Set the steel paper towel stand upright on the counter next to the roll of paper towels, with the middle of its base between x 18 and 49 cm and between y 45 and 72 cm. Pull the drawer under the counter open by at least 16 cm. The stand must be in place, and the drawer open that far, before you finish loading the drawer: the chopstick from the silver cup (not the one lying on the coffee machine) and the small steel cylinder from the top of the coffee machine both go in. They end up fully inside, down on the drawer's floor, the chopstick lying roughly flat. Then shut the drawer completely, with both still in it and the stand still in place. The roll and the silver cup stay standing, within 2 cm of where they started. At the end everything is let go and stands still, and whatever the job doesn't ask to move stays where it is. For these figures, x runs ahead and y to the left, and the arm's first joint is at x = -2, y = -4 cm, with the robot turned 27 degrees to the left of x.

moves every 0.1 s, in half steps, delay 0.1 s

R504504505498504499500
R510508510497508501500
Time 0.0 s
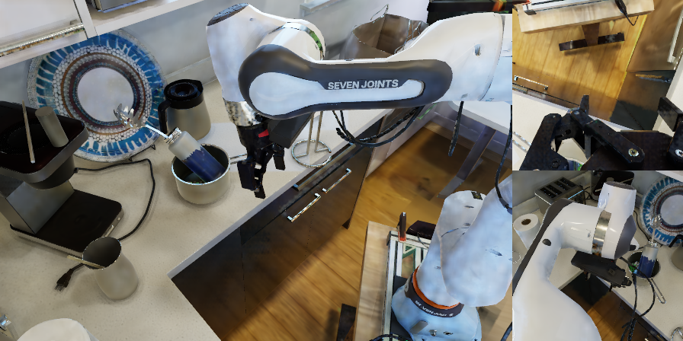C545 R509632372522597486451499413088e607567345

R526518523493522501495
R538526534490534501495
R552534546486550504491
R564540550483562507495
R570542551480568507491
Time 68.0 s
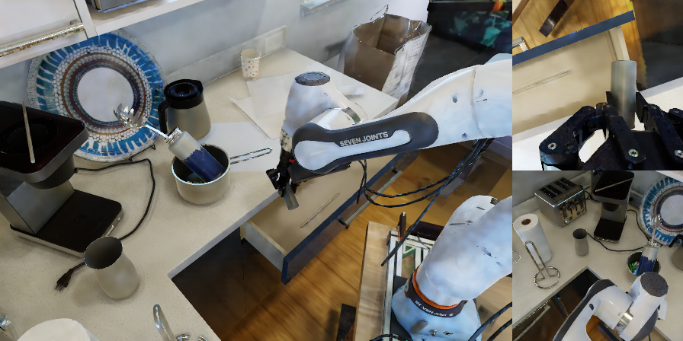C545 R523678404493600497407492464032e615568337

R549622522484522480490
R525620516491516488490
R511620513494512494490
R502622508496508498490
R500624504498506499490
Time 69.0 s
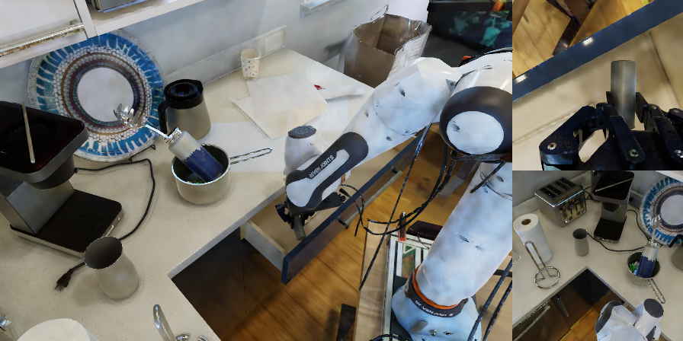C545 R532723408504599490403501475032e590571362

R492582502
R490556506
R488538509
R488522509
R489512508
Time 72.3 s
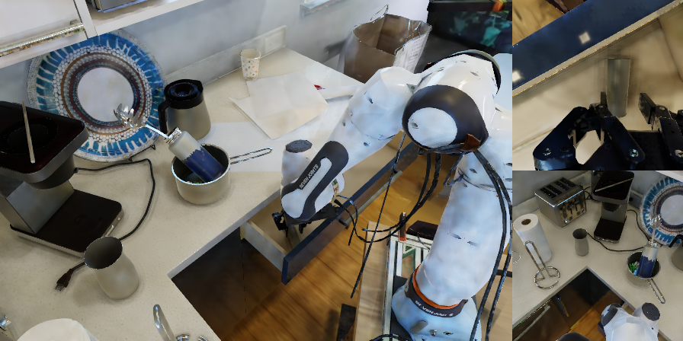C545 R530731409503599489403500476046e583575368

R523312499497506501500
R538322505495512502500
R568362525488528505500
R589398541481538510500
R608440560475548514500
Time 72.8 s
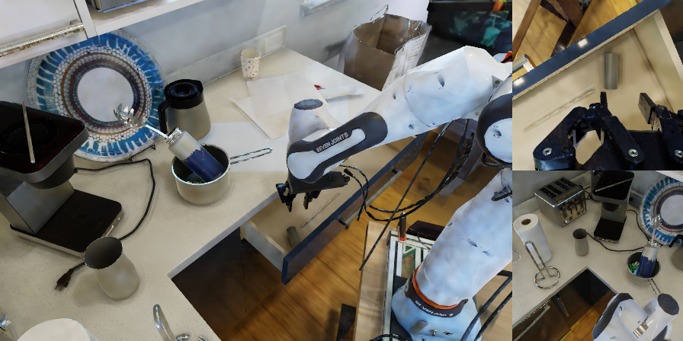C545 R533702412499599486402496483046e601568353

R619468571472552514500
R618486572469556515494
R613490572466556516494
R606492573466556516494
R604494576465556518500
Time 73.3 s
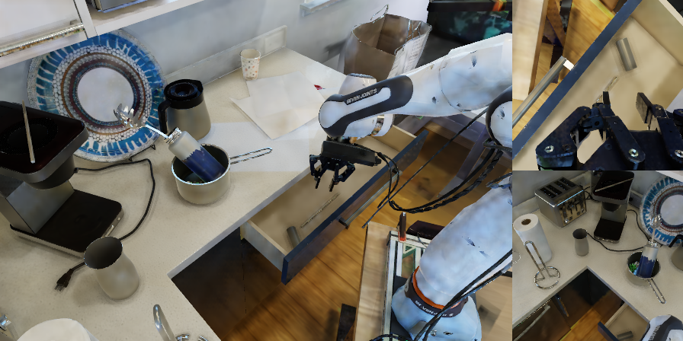C545 R554696426479594474403484519040e609567353

R608496578469554520500
R614498579472552523500
R626502574479546530500
R636502568486542534500
R642504556499534540500
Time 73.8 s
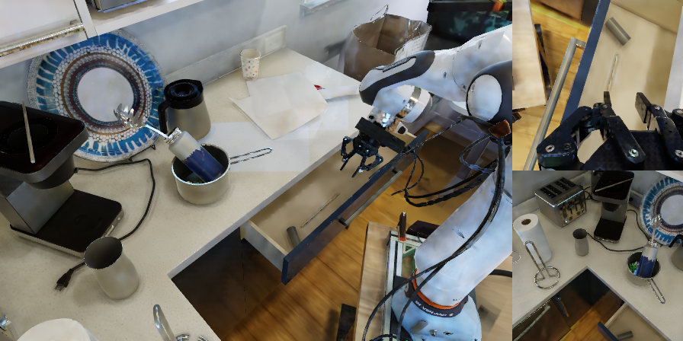C545 R575695441454585473420474553038e610569362

R646506545509528543500
R640506530520518547500
R635506518529512547500
R625508508538506548500
R621510504542502548500
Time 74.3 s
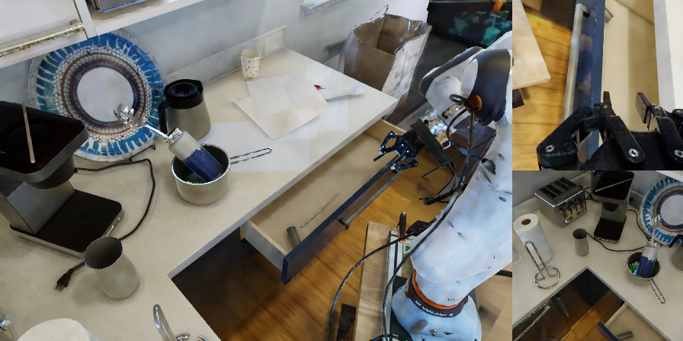C545 R603696449428569493441445559038e614571371

R618512500545500547500
R619514498545498547500
R612524499543498543500
R606532498539498541500
R581552498532496538500
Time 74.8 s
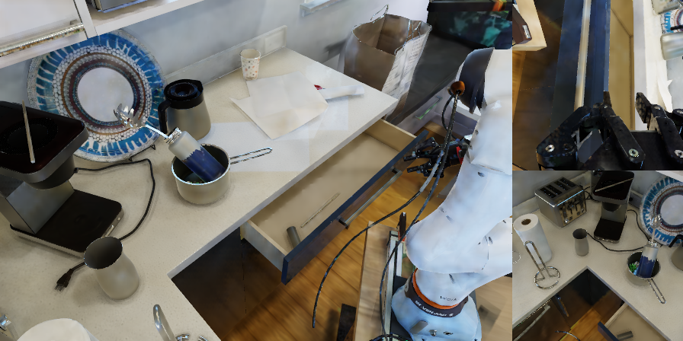C545 R625696449412545514462415537038e622579386

R558566497526494532500
R531584496517494527500
R514594496514492525500
R492582498509494521500
R477566501506494519500
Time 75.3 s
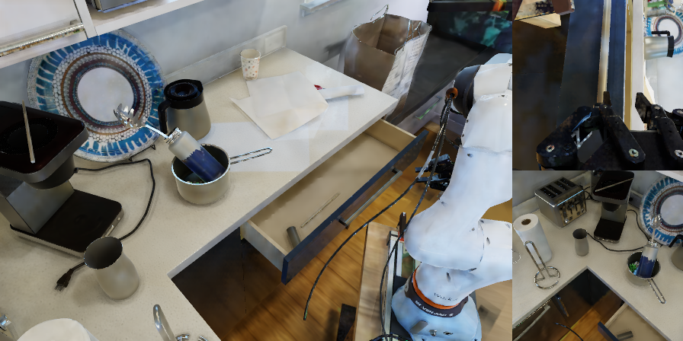C545 R635710449406529520475405520038e632595403

R460540503501496514500
R448518508499496511500
R441502509497498510500
R436498509496498507500
R439500504495500504500
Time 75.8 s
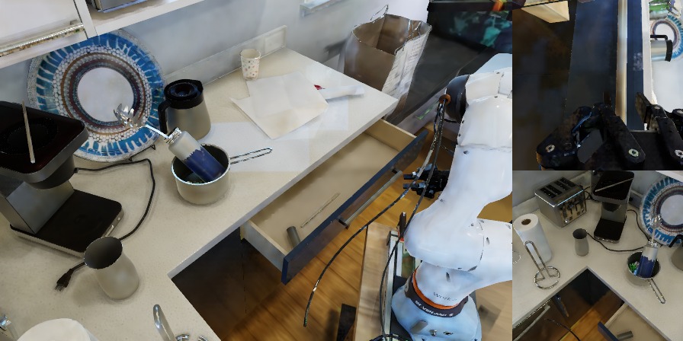C545 R627718451405523519480403516038e634603409

R442502498494500503500
R459500492495500502500
R476496489
R488492489
R492490489495504502500
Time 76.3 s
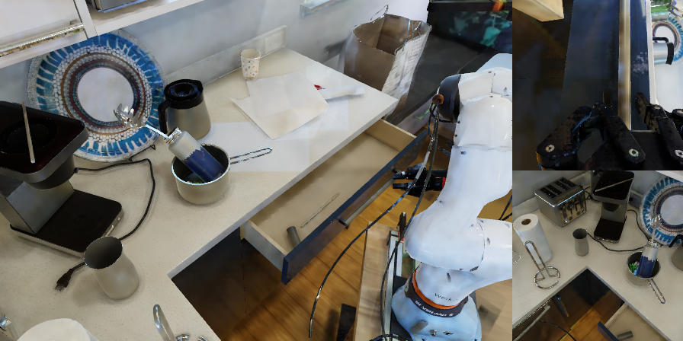C545 R620720452404522517480403516038e630603410

R492488489495504502500
R492488489495504502500
R493488492
R496488495
R498492499
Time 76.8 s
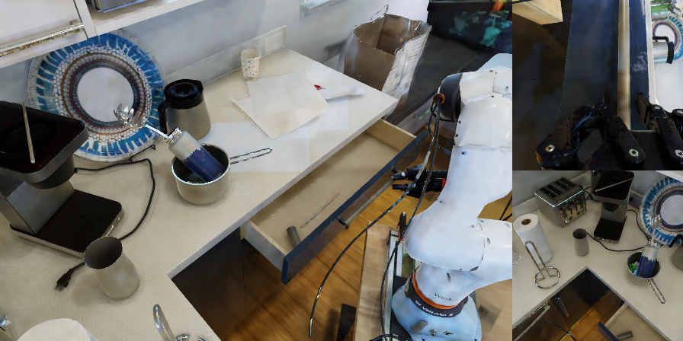C545 R619719451404522519481403517038e630602410

R500494500
hold
hold
R502502496
R502504496
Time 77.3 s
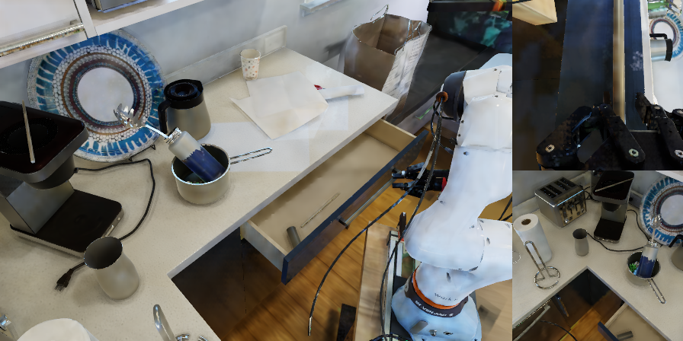C545 R619718452404522520482403518038e631601408

R502504496
R502504496
R502504496
R501504498
hold
hold
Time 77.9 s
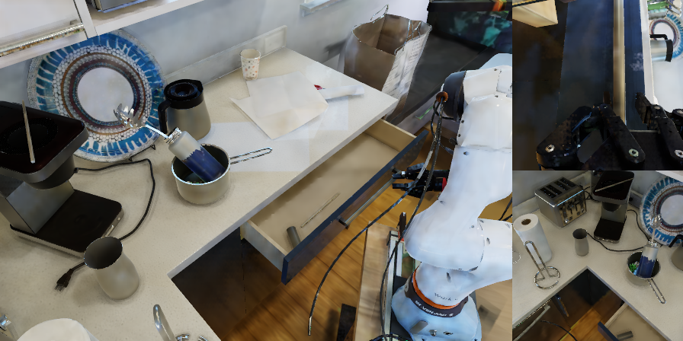C545 R619718451404522519481404519038e631601408

hold
R502502501500498500462
R502502501500498500462
R502502501500498500465
R502502501500500500475
R499498502501500503484
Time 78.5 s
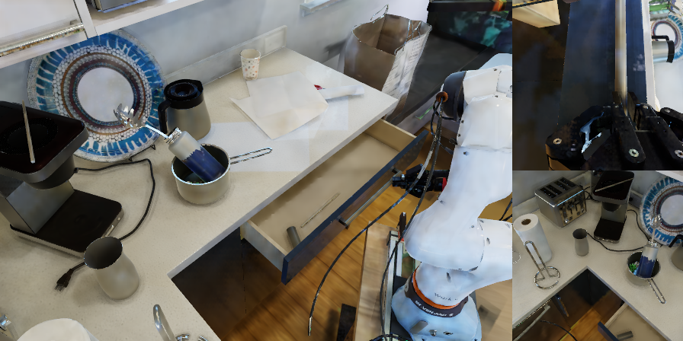C545 R619718451404523518480404519016e631601409

R499498502501500503485
R499498502501500503485
hold
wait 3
R490498510
R482498520
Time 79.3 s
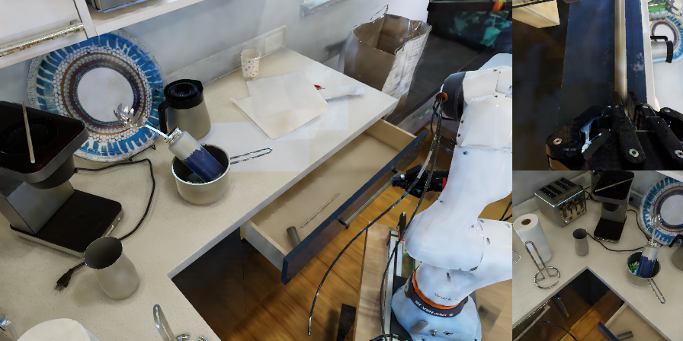C545 R619718451404522518481404519016e631601409

R457498545
R435498570
R411498593
R395498611
R388498619
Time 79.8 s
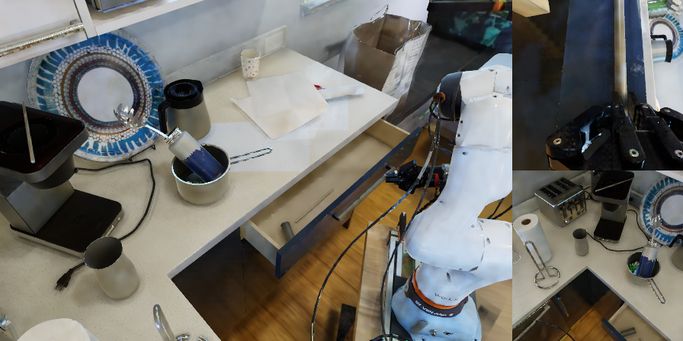C545 R613718458404521517482403519016e629602410

R387498621
R391500614
R396500610
R412500591
R426500578
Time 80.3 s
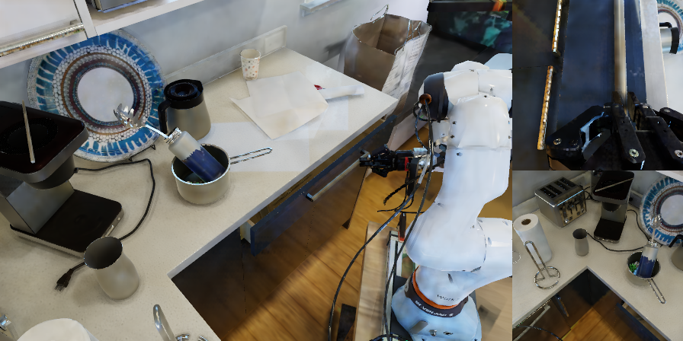C545 R594718477404521517482403518016e621604413

R447500556
R463500539
R473500529
R475500525
R475500525
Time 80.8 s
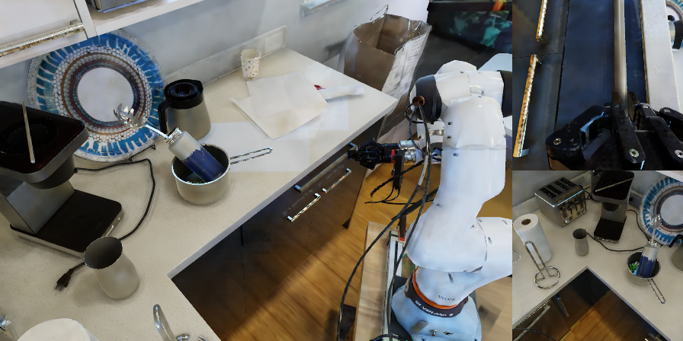C545 R587718485404521517482403518016e617606415

R473500529
R470500531
R469500533
R469500533
R469500533
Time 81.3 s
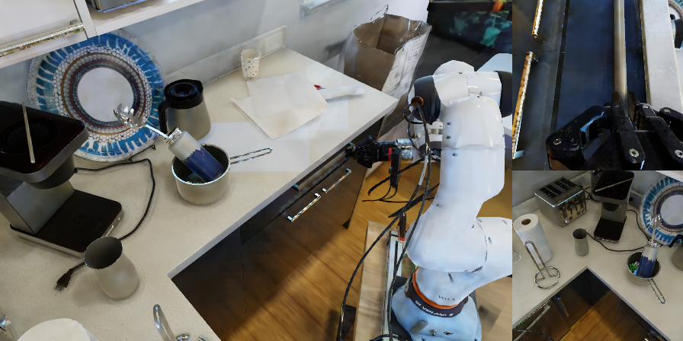C545 R585718487404521516482403518016e617607415

R469500533
R469500533
R469500533
R469500533
R469500533
R469500533
R469500533
R469500533
R484500517
R500500500
R500500500499506497516
R500500500499504497516
R500500500499504497516
R500500500499504497507
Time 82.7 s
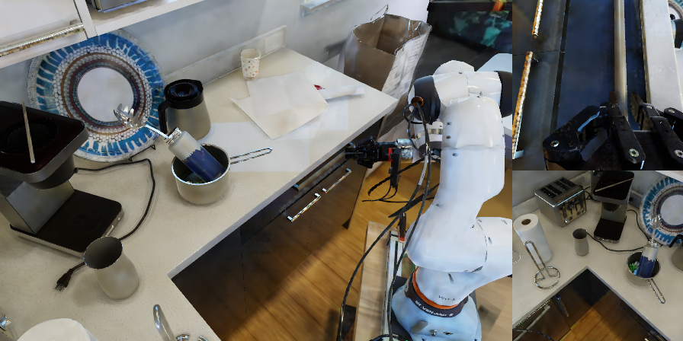C545 R585718487404521516482403518028e617607415

hold
hold
hold
hold
hold
R500502496
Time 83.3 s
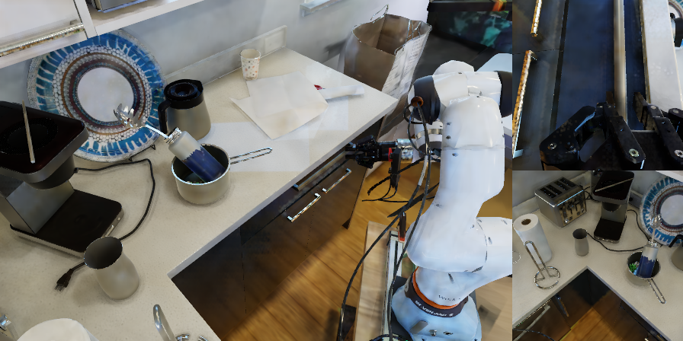C545 R585718488404520517483403518031e617606415

hold
R512496495
R525492495
R560484489
R589478482
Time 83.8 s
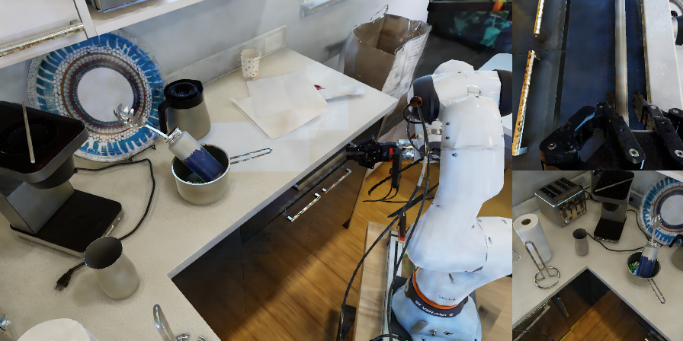C545 R587718487404522519481404519031e617606415

R610470473
R621464465
R600468470500494504524
R574476476500492504524
R536486483500490504521
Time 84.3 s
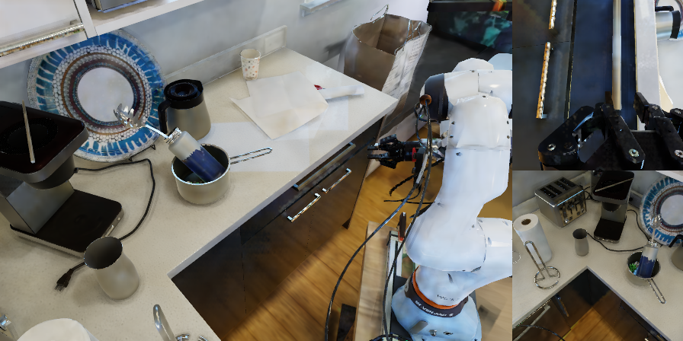C545 R606714485405523523481404519039e622604413

R511492488500490504512
R499496490501488503500
R499498490501488503500
R499498490501488503500
R499498490501490503500
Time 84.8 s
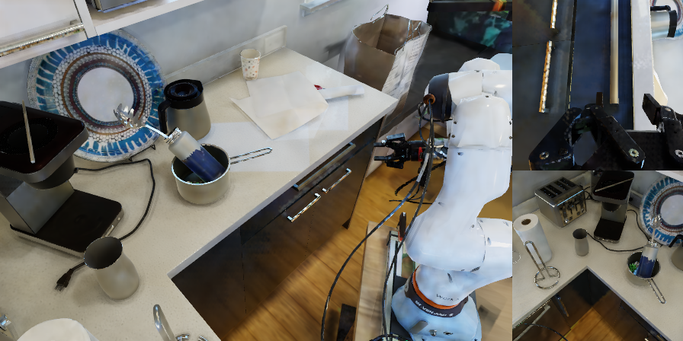C545 R609713484405523522481404519055e624604412

R501500494501492503500
R502502496
R503504499
R504506500
R504506502
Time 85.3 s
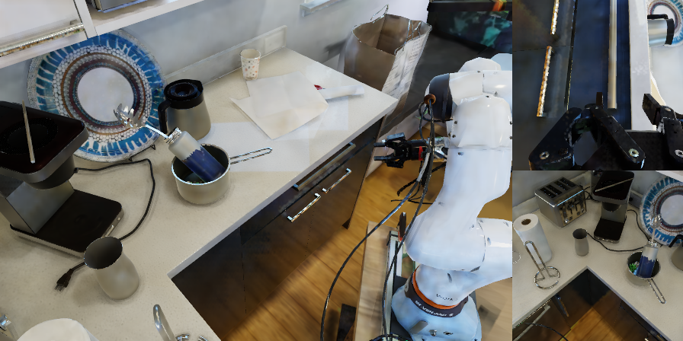C545 R609712483404522519481404518055e625604413

R502504501
hold
hold
hold
hold
